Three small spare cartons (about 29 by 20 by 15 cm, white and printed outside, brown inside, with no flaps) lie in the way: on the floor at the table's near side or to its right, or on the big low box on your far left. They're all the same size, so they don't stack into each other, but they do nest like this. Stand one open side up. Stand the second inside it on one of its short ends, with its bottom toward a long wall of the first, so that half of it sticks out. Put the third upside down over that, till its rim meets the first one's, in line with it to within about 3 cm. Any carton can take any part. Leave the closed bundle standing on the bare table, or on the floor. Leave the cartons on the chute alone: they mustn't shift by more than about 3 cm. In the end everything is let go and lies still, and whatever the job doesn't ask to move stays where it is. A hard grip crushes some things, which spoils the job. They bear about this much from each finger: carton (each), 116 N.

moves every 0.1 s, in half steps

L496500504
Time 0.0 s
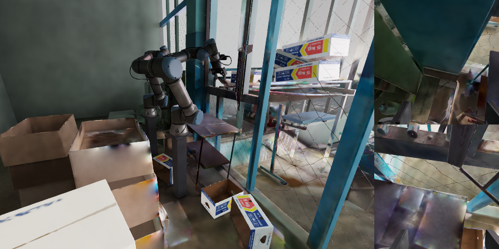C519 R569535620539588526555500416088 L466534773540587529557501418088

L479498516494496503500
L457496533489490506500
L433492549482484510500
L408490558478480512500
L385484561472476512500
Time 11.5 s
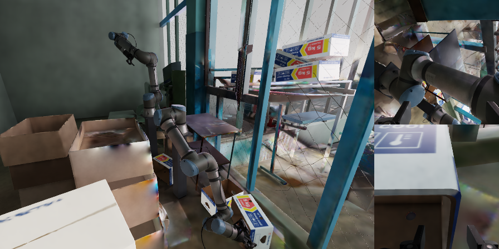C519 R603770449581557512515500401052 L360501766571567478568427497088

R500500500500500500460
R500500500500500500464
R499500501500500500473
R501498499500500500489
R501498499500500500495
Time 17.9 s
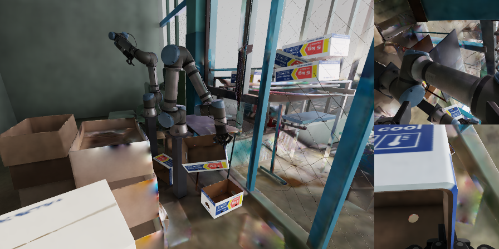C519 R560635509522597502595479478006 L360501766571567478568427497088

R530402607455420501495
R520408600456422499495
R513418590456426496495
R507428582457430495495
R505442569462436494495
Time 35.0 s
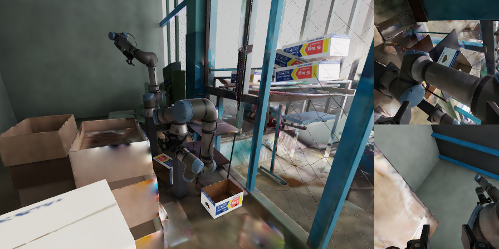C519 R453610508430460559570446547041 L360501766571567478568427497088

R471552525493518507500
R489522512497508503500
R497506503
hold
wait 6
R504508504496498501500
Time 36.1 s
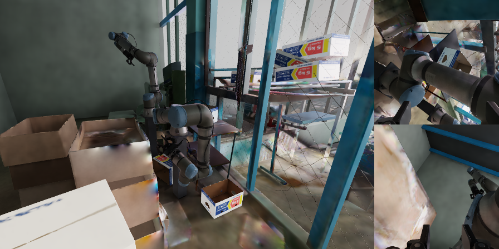C519 R451615510434460564574449544041 L360501766571567478568427497088

R517530511484496502500
R537568519466494503500
R557608527448494502500
R574648533435494501500
R590684537425496500500
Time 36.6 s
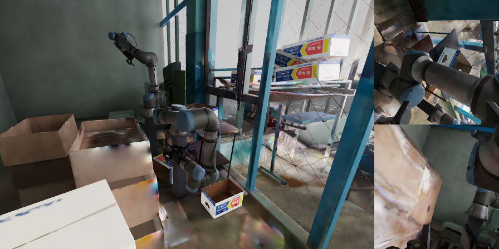C519 R462637515432483571572469562041 L360501766571567478568427497088

R605716535418498496500
R622742532414504492500
R639760526415508484500
R654766519419514477500
R669762516425516472500
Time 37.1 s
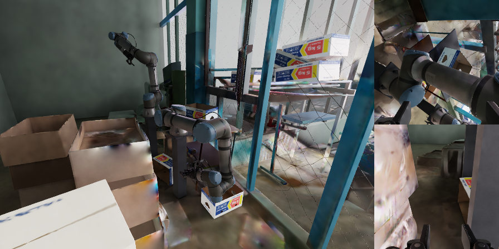C519 R492694521438538568575505566041 L360501766571567478568427497088

R680750513434520467500
R683728512446520464500
R677700513457520464500
R663666516467518465500
R640630519477516469500
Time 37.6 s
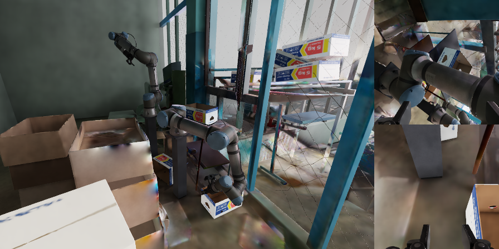C519 R532741524464576554586505550041 L360501766571567478568427497088

R608592515484510476500
R567556512490506485500
R528524505496502493500
R507506501
R501500501
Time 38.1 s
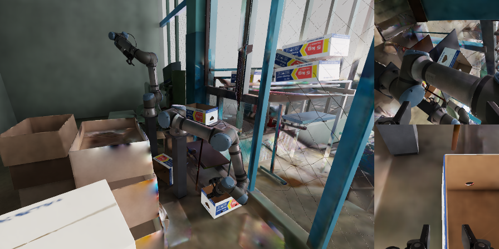C519 R543751526473582551589500546041 L360501766571567478568427497088

hold
hold
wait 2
R499510507500502500530
R496518513500502500530
R496524516500502500528
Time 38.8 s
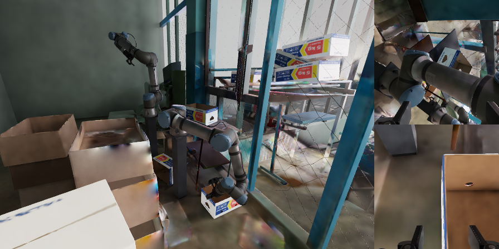C519 R543753528474582551589500546062 L360501766571567478568427497088

R495524514500500500515
R493526516
R492526517
R492528517
R492528517
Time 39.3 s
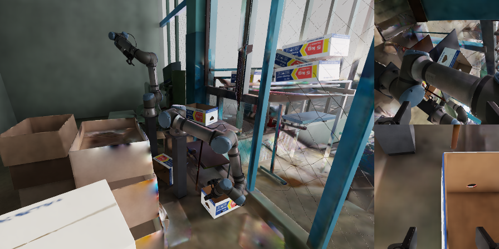C519 R541758531474582551589500546070 L360501766571567478568427497088

R492528517
R492526517
R493522513
R496512507500500500460
R500504503500500500460
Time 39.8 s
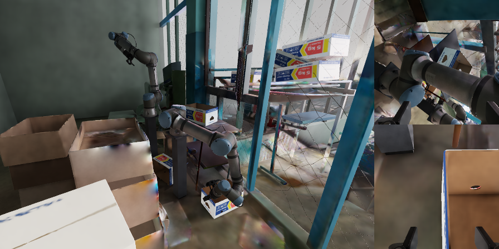C519 R540763534474582551589500546060 L360501766571567478568427497088

R500500500500500500460
R500500500500500500460
R500500500500500500465
R500500500500500500473
R500500500500500500489
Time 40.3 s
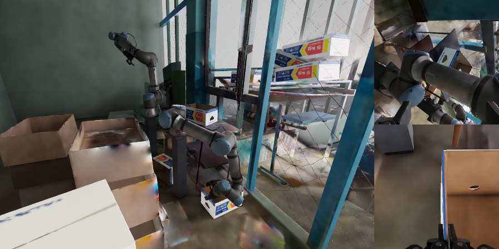C519 R540763534474582551589500546005 L360501766571567478568427497088

R500500500500500500495
R500500500500500500495
R500500500500500500495
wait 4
R500488500
R500476500
R501466499
R504466499
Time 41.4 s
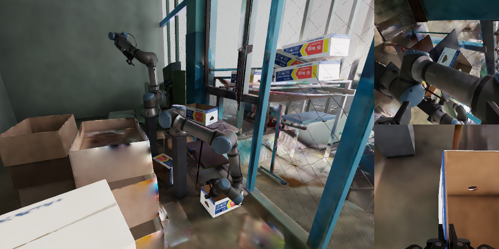C519 R539760535473582551589500546006 L360501766571567478568427497088

R504466499
R504466499
R504466499
R503472497
R504482499
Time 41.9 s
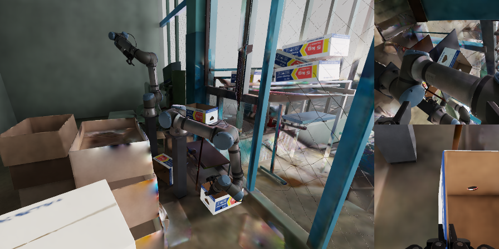C519 R539752535474582551589500546006 L360501766571567478568427497088

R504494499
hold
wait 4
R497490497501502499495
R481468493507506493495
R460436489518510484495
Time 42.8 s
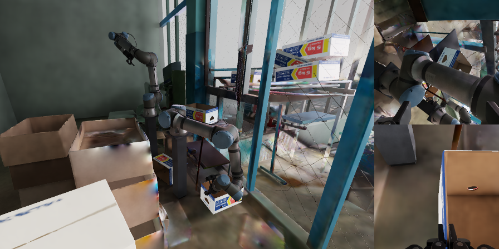C519 R538748534477581554590497544006 L360501766571567478568427497088

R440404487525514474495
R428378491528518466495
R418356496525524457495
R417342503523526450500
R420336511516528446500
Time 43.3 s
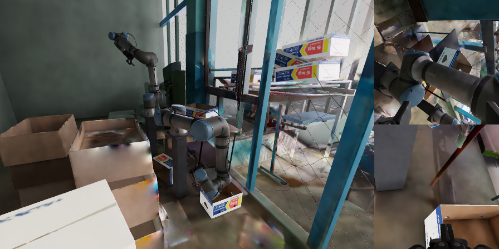C519 R521718533511570570589461525000 L360501766571567478568427497088

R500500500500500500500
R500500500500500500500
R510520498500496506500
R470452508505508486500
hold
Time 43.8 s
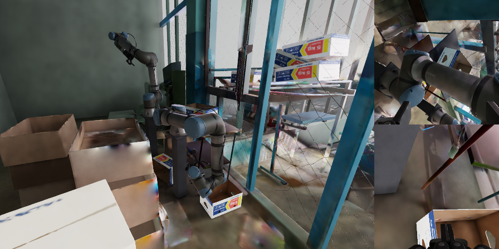C519 R519714533516569571587456522000 L360501766571567478568427497088

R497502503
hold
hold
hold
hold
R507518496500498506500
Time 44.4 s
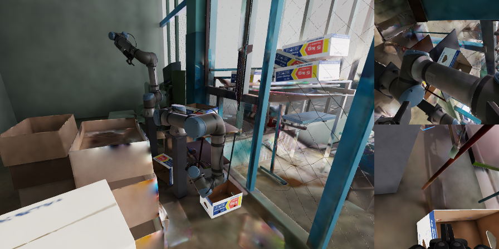C519 R519714533516569571587457523000 L360501766571567478568427497088

R527560484495492520500
R556612471485484538500
R580646469477480550500
R593652476471480550500
R585632487470484540500
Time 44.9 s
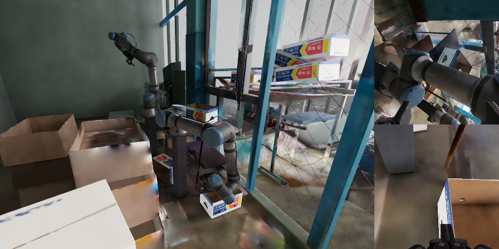C519 R534741527485579559592489538000 L360501766571567478568427497088

R561588495475490526500
R527540498489496512500
R506508500
hold
hold
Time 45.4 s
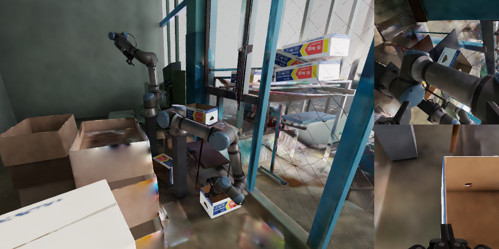C519 R539749527476582553591500541000 L360501766571567478568427497088

hold
hold
R500500500500500500540
R500500500500500500540
R500500500500500500540
R500500500500500500540
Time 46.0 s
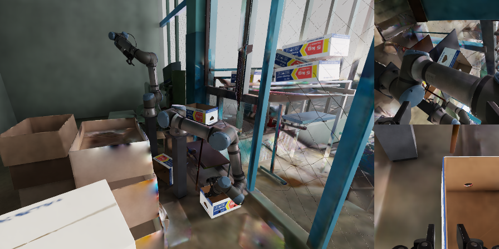C519 R539749527477582553591500541035 L360501766571567478568427497088

R500500500500500500540
R500500500500500500529
R500500500500500500516
hold
hold
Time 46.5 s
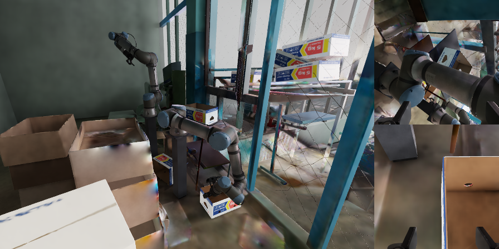C519 R539749527477582553591500541071 L360501766571567478568427497088

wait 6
R500510506
R497522511500502500500
R497530517
R496530518
R497522514500502500500
R496522513
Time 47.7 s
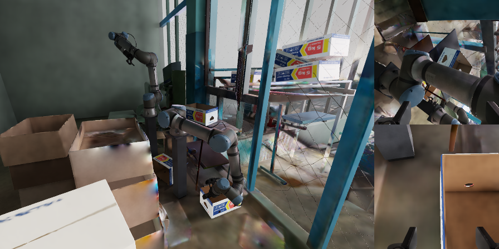C519 R539755530477582553592500540071 L360501766571567478568427497088

R495524514
R492528517
R493528519
R492528517
R493528519
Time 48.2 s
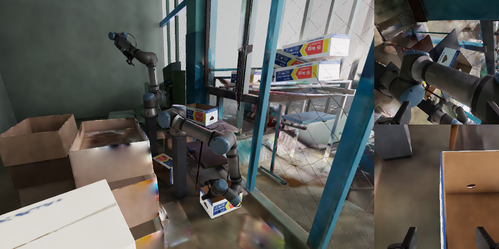C519 R537760534478582553592500539071 L360501766571567478568427497088

R492528517
R493522516
R496514510500500500460
R499506504500500500460
R499502501499500501460
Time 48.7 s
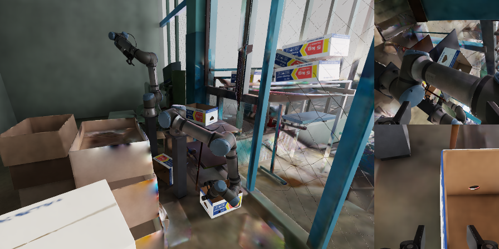C519 R536764536478582553592500539044 L360501766571567478568427497088

R500500500499500501460
R500500500500500500465
R501500499500500500473
R500500500500500500489
R499500501500500500495
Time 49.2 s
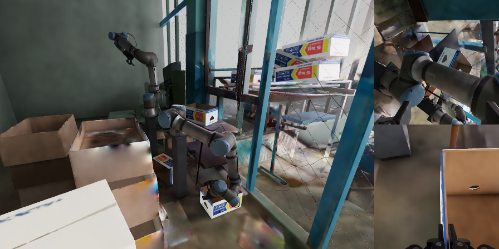C519 R536764536477582553592500539006 L360501766571567478568427497088

R499500501500500500495
R500500500500500500495
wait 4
R500488500
R500476500
R501466499
R504466499
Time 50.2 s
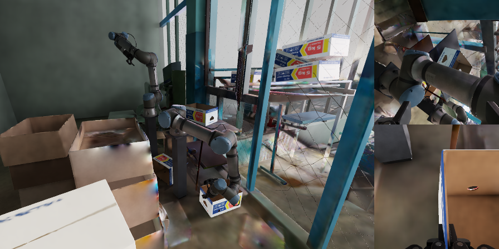C519 R536760536477582553592500539006 L360501766571567478568427497088

R501466499
R501468499
R501468499
R501474499
R501484499
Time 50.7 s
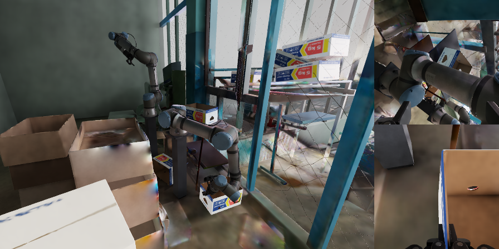C519 R536753536477582553592500539006 L360501766571567478568427497088

R501494499
hold
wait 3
R496494496500502497495
R481476485503506491495
R459450474507510481495
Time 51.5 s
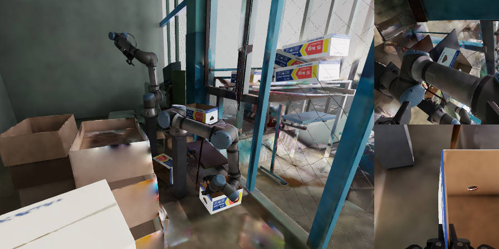C519 R535751535479582553592499538006 L360501766571567478568427497088

R436424466508516472495
R416404466506520465495
R402388472502524460495
R394380483498524459495
R395378499492524459495
